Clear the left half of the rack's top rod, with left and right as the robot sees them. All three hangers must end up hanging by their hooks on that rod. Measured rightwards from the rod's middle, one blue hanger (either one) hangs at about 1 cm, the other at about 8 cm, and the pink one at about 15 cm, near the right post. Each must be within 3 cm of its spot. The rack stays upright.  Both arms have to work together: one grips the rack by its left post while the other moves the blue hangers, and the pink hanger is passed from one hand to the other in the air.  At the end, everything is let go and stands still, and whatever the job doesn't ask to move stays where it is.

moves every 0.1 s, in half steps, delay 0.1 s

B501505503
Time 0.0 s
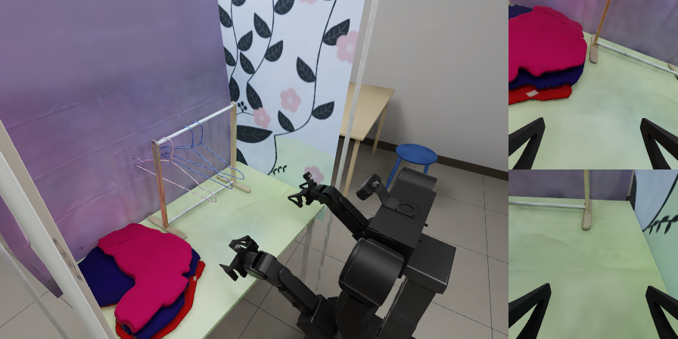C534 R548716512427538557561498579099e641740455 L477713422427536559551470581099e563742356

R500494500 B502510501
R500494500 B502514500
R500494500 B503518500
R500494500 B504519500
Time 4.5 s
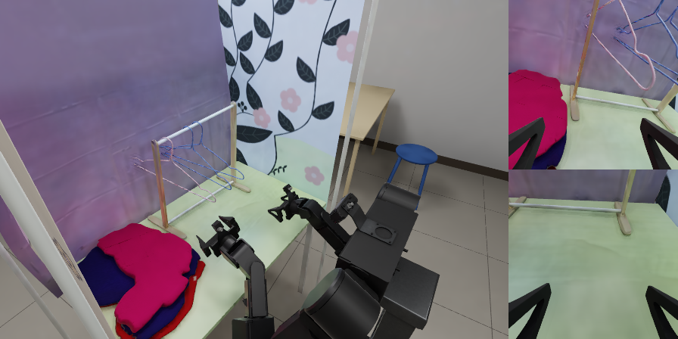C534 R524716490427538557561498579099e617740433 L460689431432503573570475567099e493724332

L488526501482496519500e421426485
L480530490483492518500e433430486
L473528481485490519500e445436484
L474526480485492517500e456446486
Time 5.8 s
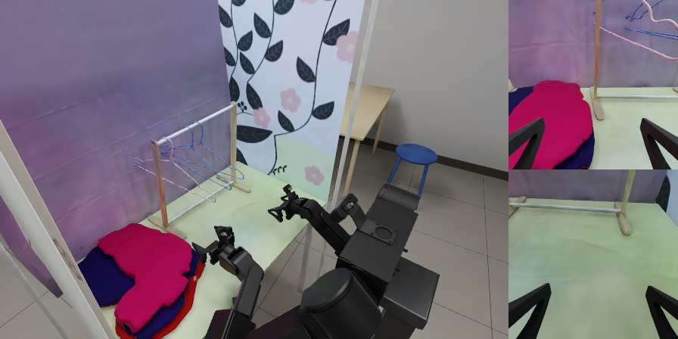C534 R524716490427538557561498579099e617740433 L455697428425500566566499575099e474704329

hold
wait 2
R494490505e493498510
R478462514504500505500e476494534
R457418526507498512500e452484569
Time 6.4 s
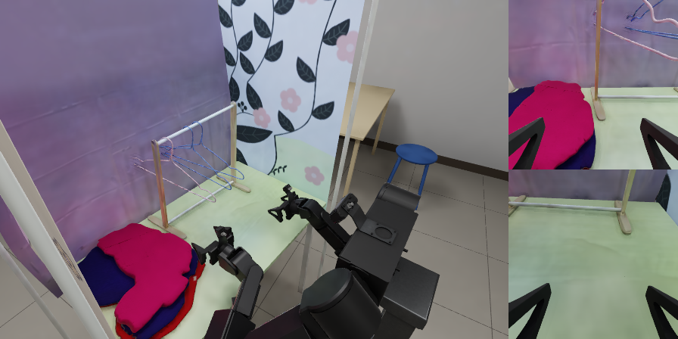C534 R523714491428538558562499578099e614739437 L455697428425500566566499575099e473704329

R440380534511496514500e432468605
R436354539514496515500e420450625
R437338536514496515500e414432634
R447326533515498513500e417412635
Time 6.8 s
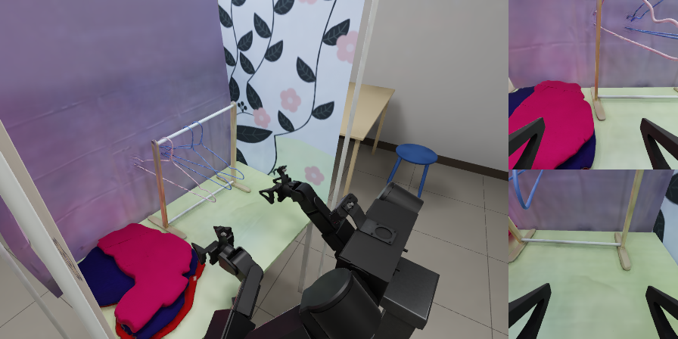C534 R513691497423528558561501579099e603732453 L455697428425500566566499575099e473704329

R457322526515498513500e425396629
R472330519514498512500e438388616
R484346512512500509500e452388598
R496370511510502507500e467398578
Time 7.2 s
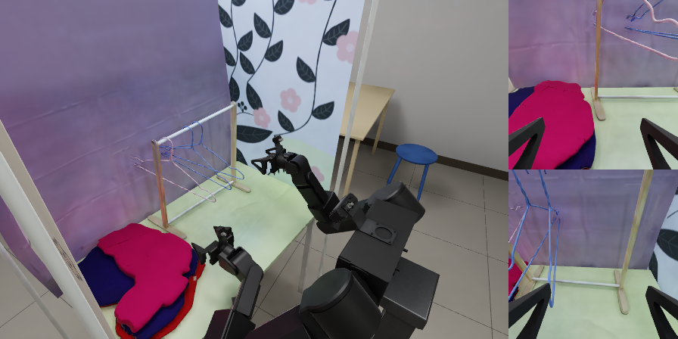C534 R506656501421515559560501580099e588714476 L455697428425500566566499575099e473704329

R498404507508502504500e480420556
R500448507e492450532
R499482506e500480513
R498500507
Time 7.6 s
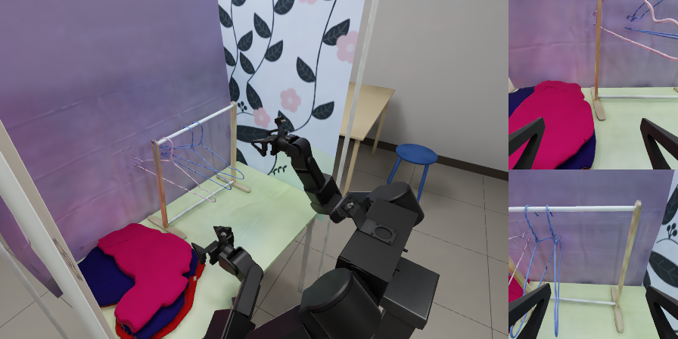C534 R506638501421509560561500580099e583699486 L455697428425500566566499575099e473704329

R498504507
R499504506
R499502506
R499502506
R498502504
hold
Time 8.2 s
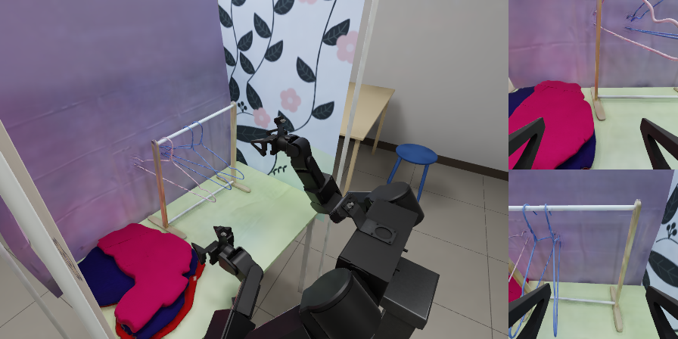C534 R506639502421510561561500579099e583699487 L455697428425500566566499575099e473704329

hold
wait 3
R480502500501496502494 L488500514
R463504501501494502494 L478502527
R440510501497492500483 L466500544500498500492
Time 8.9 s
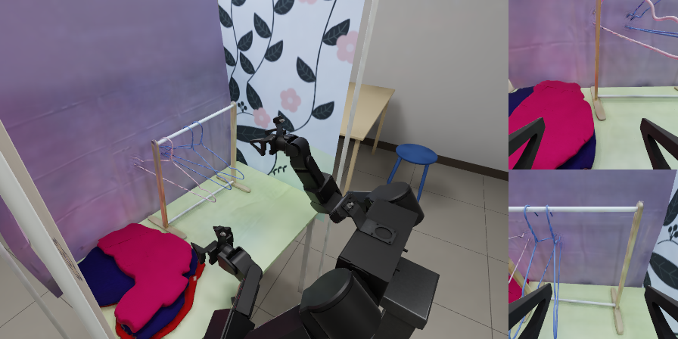C534 R504639503420509560560499580095e583699487 L454698429425501566566500575099e473704330

R424510496497488500486 L461496558503498498492
R413512491497486500493 L464496568
R445512494497492500500 L477496543
R446510496497492500486 L475500540502498499495
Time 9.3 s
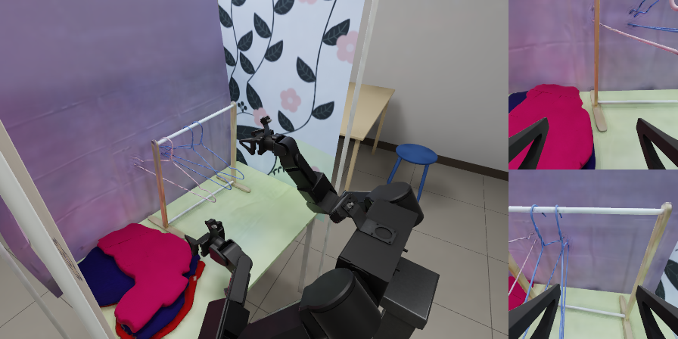C534 R491640504417509555555499583079e577697486 L446698437424501565565501576091e472703336

R433506491498488501486 L470500553503502498494
R415512492497486500493 L460496566
R441510492497490500500 L473492544
R444514496496492498486 L470498543502498499495
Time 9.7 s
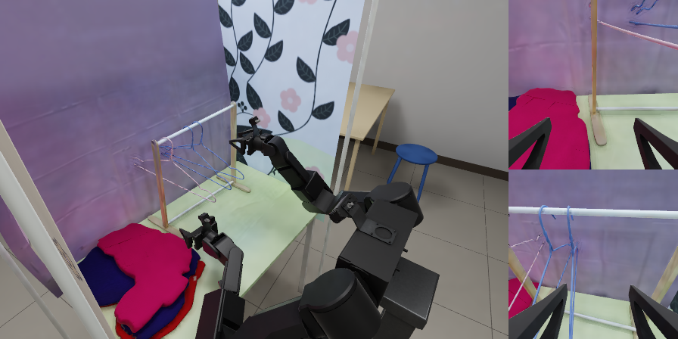C534 R480641504413509549549499587064e572695485 L438698445424501566566501575085e472702342

R431508492498488501486 L466500554503500498495
R416510489497486500493 L456498564
R444510490496492498500 L473494544
R464510492496496498495 L474500535
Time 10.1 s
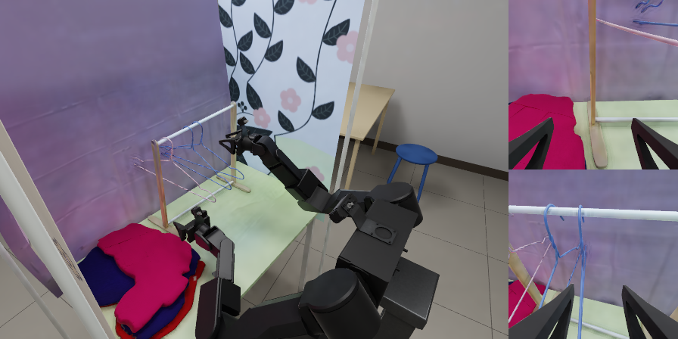C534 R468642504410509543543499590049e567692484 L429698454424500565565501576080e471699350

R471504489498496501495 L475502540
R469504486498494501500 L476496544
R472502484498494501500 L482492539
R476502485 L487496533
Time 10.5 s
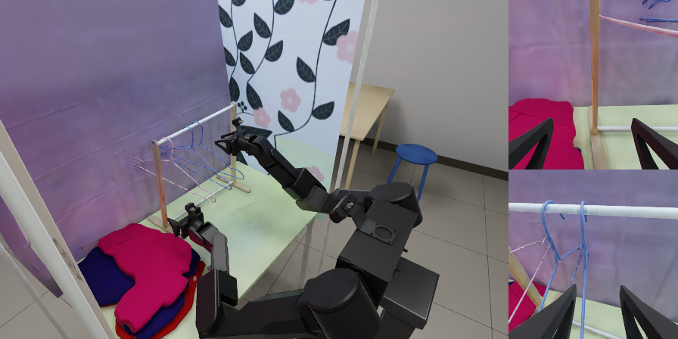C534 R464643505410509542542499591045e565691483 L424699458424500565565501576080e471697354

R481500485 L495500526
R485498484 L500498526503502498494
R488498484 L504496528503502498494
R491498485 L501494527
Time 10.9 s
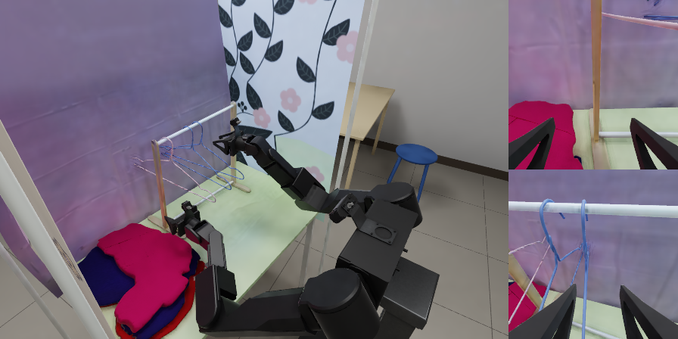C534 R463643505410510542542499591045e564690483 L420699461423501564564502576076e471696357

R489498483 L502492529
R489498483 L502496526
R493498488 L504496525
R496500495 L509496521
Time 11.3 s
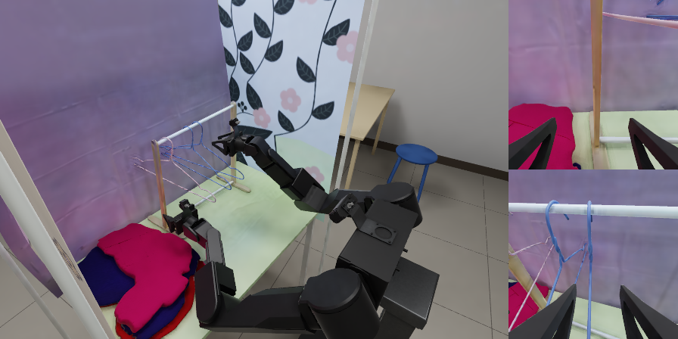C534 R462643504409509541541500591045e563691482 L418699463423500564564502577074e471695359

L513494520
L516494518505504496500
L517494519505504496500
L516494518
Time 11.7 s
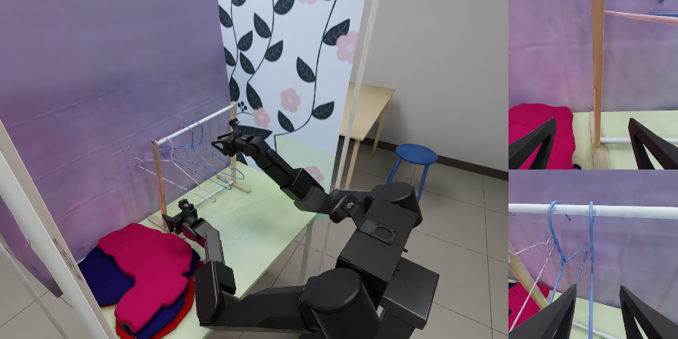C534 R462643503409509541541500591045e563691482 L417699463423501564564502577074e471694360

L516494518
L514496515
L508498507
L502500503
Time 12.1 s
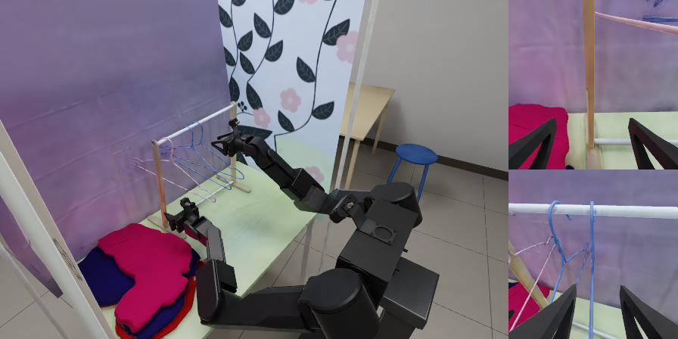C534 R461643503409509541541500591045e563691482 L419698465424500565565500576074e472695361

L502500503
L502500503
hold
hold
hold
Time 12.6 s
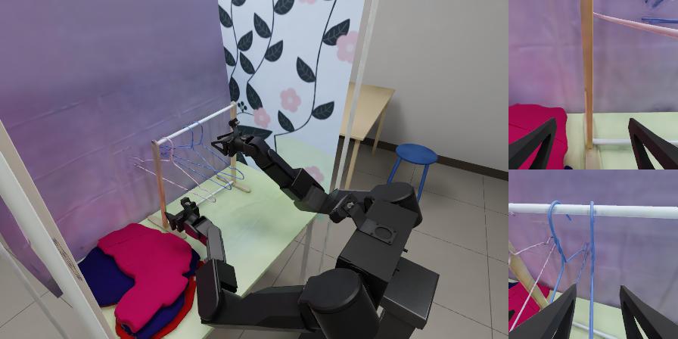C534 R461643503409509541541500591045e563690482 L419698465424500565565499576074e472694362

R485502507 L486502511500500500493
R467506513 L471500522500500500493
R453508518498500497494 L455498527498496501486
R453508518498500497494 L450496523498496501490
R459508519 L453504518497496500495
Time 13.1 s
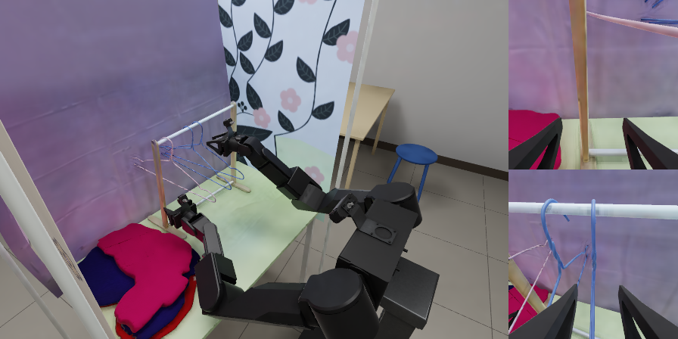C534 R455644505409509541541500591041e560688481 L415698471425499567567499575059e472692367

R475508514 L465508507497494500500
R480508510 L471506505497494500494
R480500507 L477504510497498500493
R479500506 L477498510
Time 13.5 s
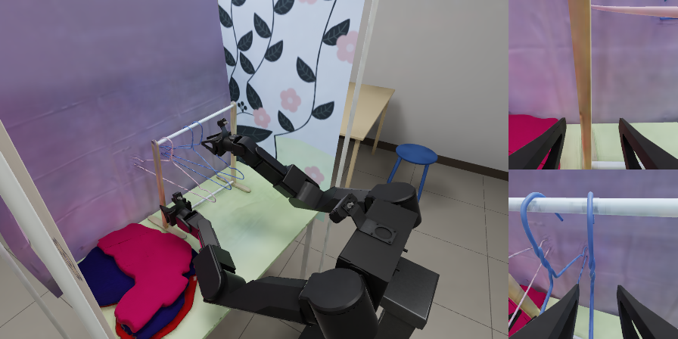C534 R450646508409510541541500591039e557685480 L410699474424500566566500576052e473688372

R482498506 L478498504
R489500506 L483500501
R494498502499500498461 L488502497500498500460
R497496500500500500461 L493500498500498500460
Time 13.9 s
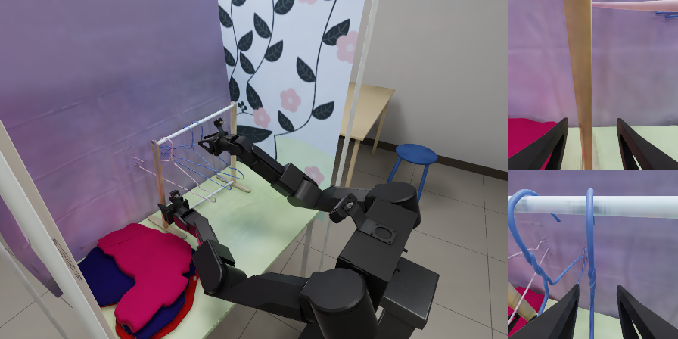C534 R447646509409510541541500591024e555683480 L407698476424500565565500576035e474685375

R499494498500500500477 L496498498498498501465
R500496500 L498496501498500501486
R499494498 L500496503498500501489
R502494499 L500496503500500500489
